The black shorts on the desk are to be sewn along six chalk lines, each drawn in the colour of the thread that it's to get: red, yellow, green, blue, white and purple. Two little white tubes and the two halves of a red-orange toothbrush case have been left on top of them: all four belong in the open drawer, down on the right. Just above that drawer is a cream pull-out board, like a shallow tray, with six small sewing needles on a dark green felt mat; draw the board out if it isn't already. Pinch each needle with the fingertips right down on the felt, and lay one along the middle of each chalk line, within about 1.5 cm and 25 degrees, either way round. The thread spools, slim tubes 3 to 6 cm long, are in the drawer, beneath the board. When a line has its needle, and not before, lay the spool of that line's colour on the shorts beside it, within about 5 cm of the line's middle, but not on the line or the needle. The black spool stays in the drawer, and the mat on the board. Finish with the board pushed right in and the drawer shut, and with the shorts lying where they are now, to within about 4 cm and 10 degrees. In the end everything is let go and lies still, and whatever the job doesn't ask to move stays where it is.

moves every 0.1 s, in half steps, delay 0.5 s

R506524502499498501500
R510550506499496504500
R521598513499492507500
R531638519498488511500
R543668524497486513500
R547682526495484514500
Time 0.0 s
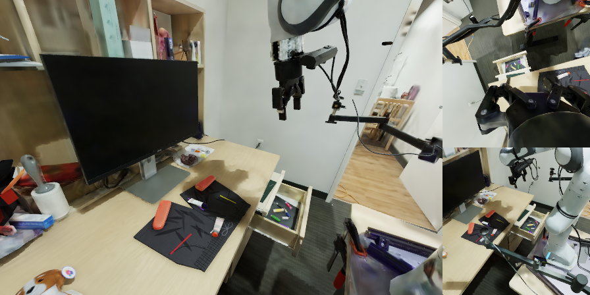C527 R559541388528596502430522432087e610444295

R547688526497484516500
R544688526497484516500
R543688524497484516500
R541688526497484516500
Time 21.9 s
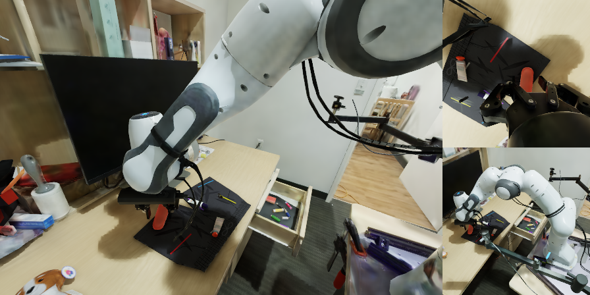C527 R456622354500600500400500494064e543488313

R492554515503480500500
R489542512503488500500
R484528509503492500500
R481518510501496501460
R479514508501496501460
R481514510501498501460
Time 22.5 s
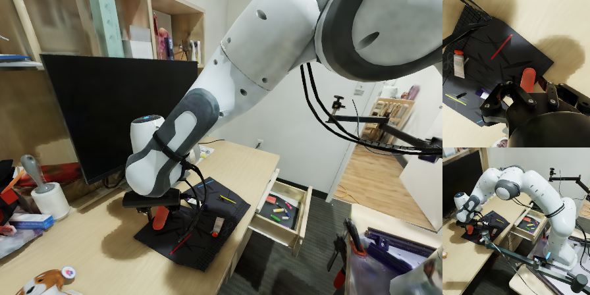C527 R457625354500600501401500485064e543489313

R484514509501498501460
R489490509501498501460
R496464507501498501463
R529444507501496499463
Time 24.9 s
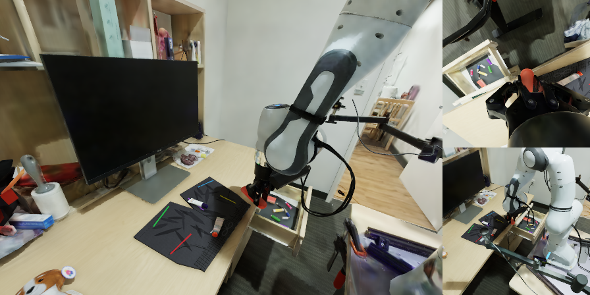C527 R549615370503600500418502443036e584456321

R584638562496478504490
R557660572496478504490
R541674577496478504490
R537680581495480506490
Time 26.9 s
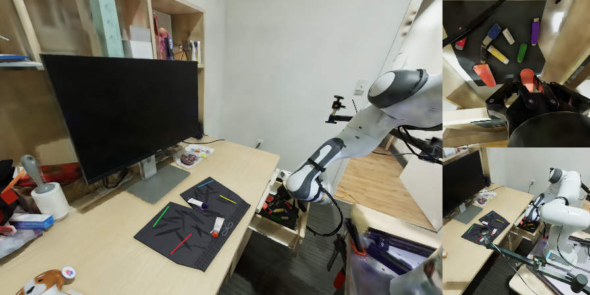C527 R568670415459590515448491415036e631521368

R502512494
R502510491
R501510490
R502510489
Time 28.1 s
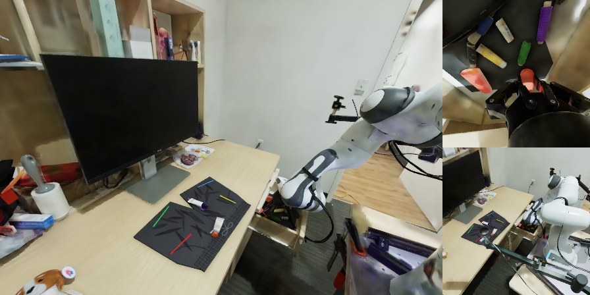C527 R566679416458589516448491415036e630530368

R500498500499500499514
R500498500499500499511
R500498500499500499511
R500498500499500499505
R512476495
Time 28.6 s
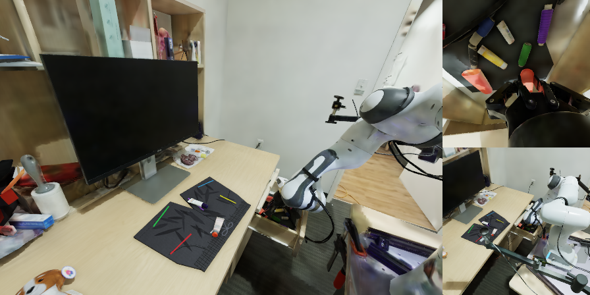C527 R566679416458589516448491415036e630530368

R522454490
R540416474494500489500
R554384457489500479500
R557348433484500464500
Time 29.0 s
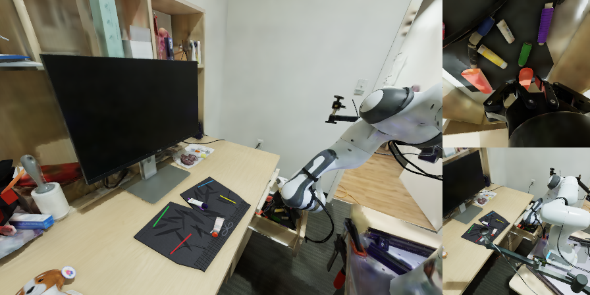C527 R566679416458589516449492415047e630530368

R553326413479500452500
R523310392477498450500
R497302383480496456500
R467310372484496464500
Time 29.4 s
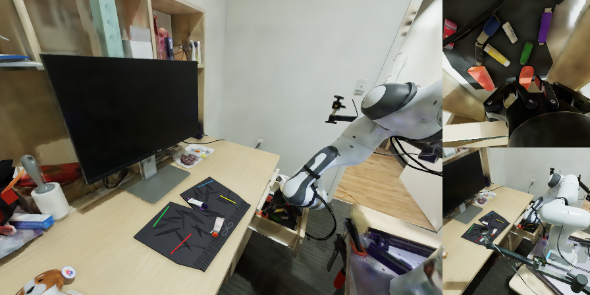C527 R568675416460590516449493414047e628524368

R454326365486496471500
R433350371487496475500
R416368380487494478500
R391394397491496484500
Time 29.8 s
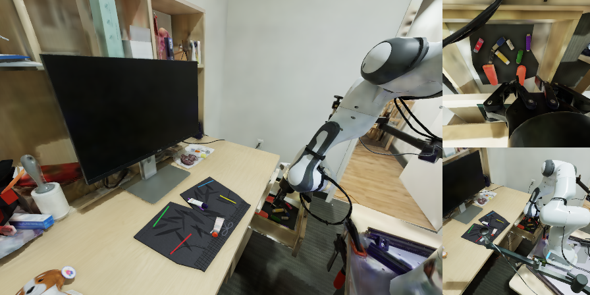C527 R572651408480598509450498414047e611493362

R372414413492498488500
R357444432494500492500
R350466447494502492500
R339488464494502495500
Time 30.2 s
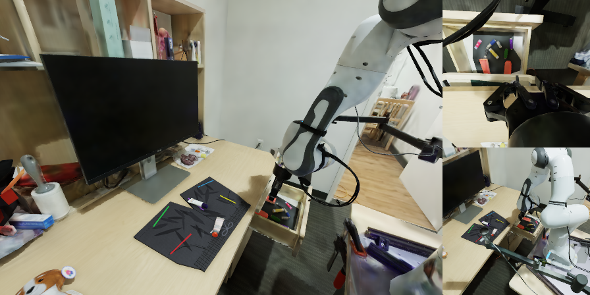C527 R560628392493600504453500412047e594469344

R333502477494502495500
R326512485494502495500
R324522488494502495500
R332536490494502495500
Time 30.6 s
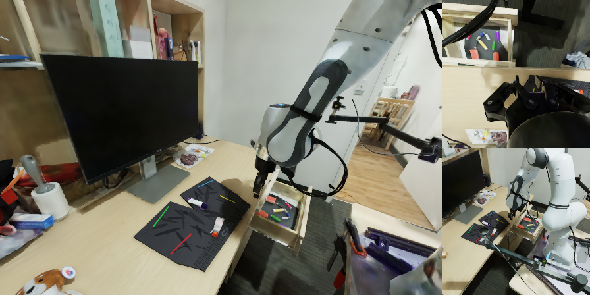C527 R537616381497600503455501411047e585461331

R344544492493500493500
R389560498493500493500
R429572504494502495500
R468564509494502495500
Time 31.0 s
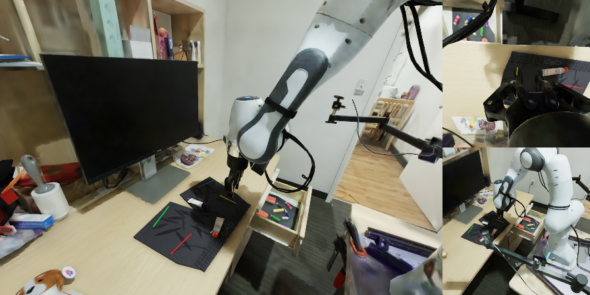C527 R514612377497600503455501411047e577463327

R492550509496502496500
R499532507
R500520503
R501516499
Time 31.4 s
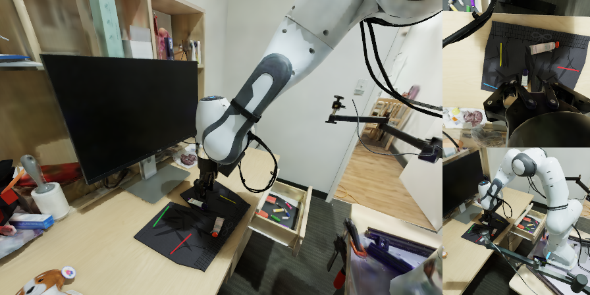C527 R490615375498600502455501410047e566471328

R503516497
R504516496
R503514497
R501508499
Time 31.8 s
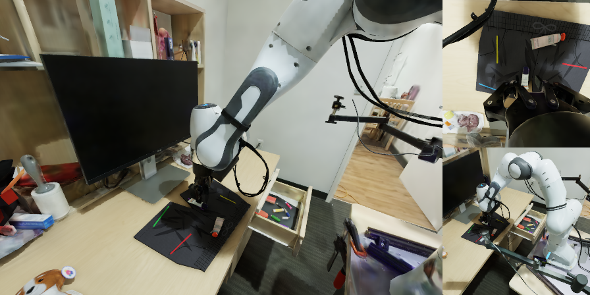C527 R489619376499600501455501411047e563475330

hold
hold
hold
hold
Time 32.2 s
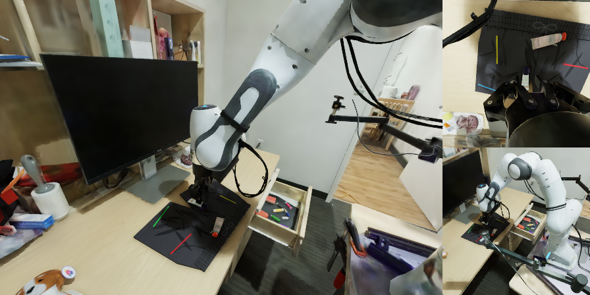C527 R489621376499600501455500411047e562476331

hold
hold
hold
hold
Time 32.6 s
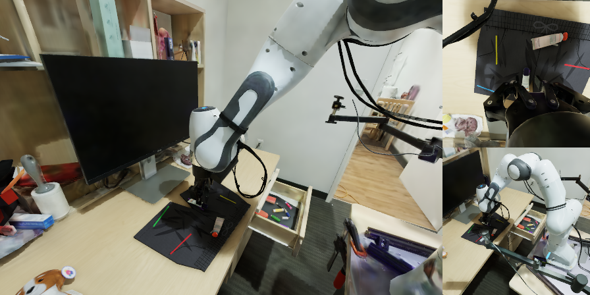C527 R489622376500600500455500411047e562477331

hold
hold
R501520499
R500542497501502499500
R500550497
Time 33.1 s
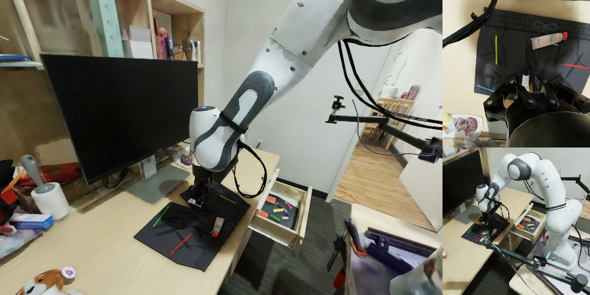C527 R489622376500600500454500411047e562477332

R497552500
R490538505
R486524509
R485512511504502504460
R487508512504502504460
R488508511504502504460
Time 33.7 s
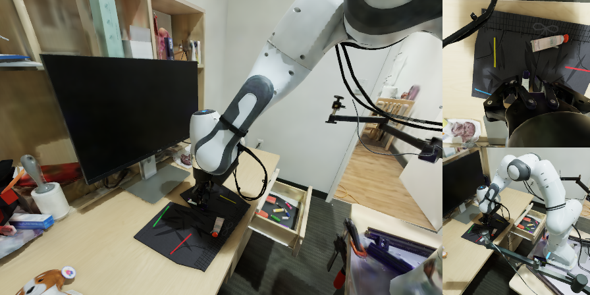C527 R490625375501600499454499411047e561478332

R489508509503502503466
R496484507504502501475
R502458507503502500481
R533440511503500500482
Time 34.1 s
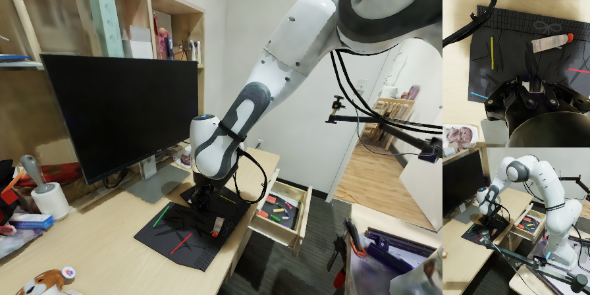C527 R490628374501600498454499411033e560481333

R566422516501500499482
R623428521
R671440524
R703452525
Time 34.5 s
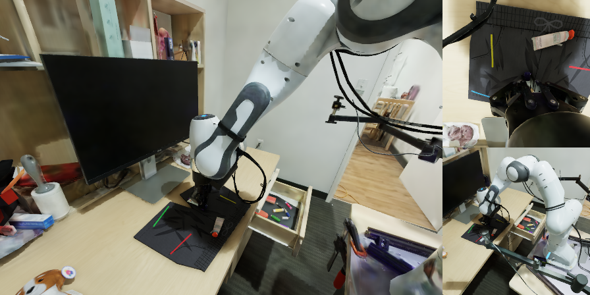C527 R489628375500600499454499411017e561480333

R712458523
R711462519500498500490
R705460516
R699460514
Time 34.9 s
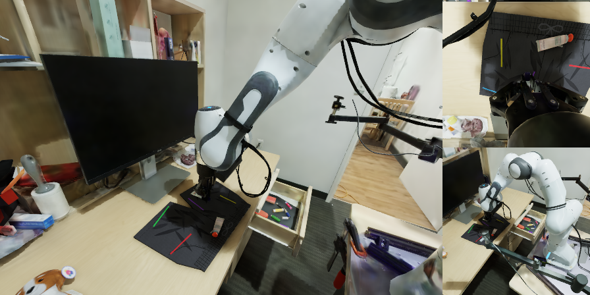C527 R495621380500600501452500412017e565475333

R696458514
R695462515
R692466518
R686488523
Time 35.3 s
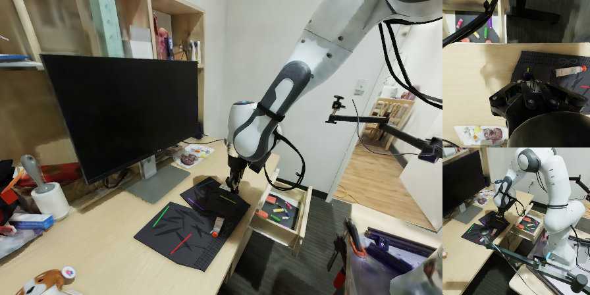C527 R527618388501600500451501413017e579466334

R677510529500498503490
R654548538502500504490
R630582546
R594622551
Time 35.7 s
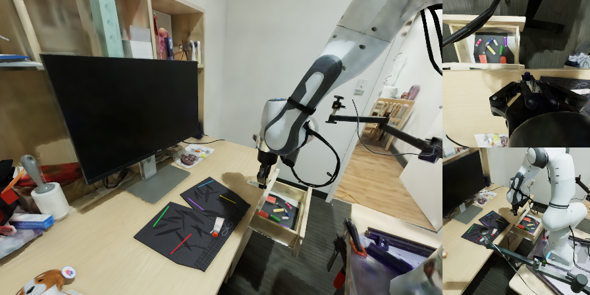C527 R552615393502600500451501413017e590461334

R566652558499500504490
R544670565
R533680572499500504490
R530684578
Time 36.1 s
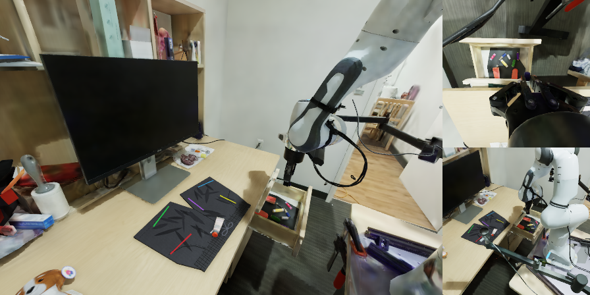C527 R579617399502600501451502413017e600461337

R529684582500500503490
R510664592508500512490
R490644598515500522490
R454602600527498542490
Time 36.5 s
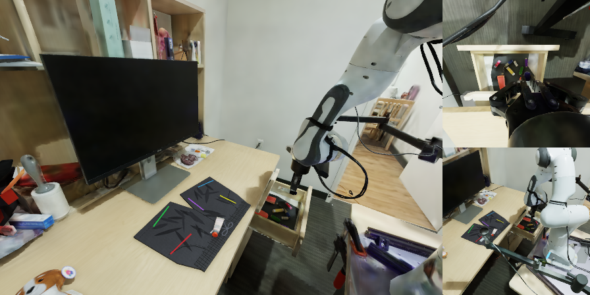C527 R591639407500600500449500414017e603477353

R427564601535498557490
R426530589536498559490
R438508579534500555490
R457518561525500538490
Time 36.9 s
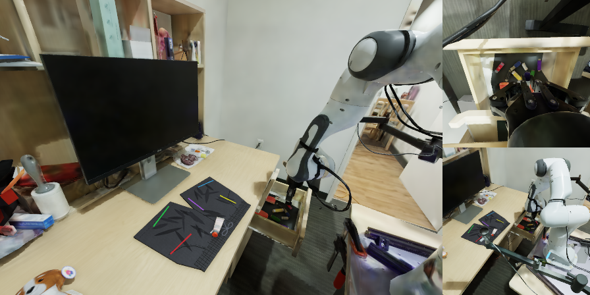C527 R593663417497600502447500415017e609499365

R462534546517500523490
R469550532510498509490
R472558523506498502490
R480542517506496500490
